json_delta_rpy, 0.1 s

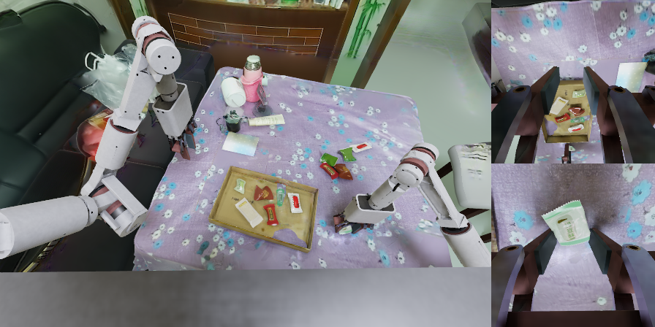R 333 -314 18, -1 0 -100, -9 -100 0, 42. L 498 145 197, 1 -1 -100, 95 -30 1, 30. Base. Head 0 57. Camera 117 1 716, 54 -2 -84, -1 -100 1

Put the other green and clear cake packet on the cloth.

{"right": {"grip": 0.52}, "left": {"grip": 0.39}}
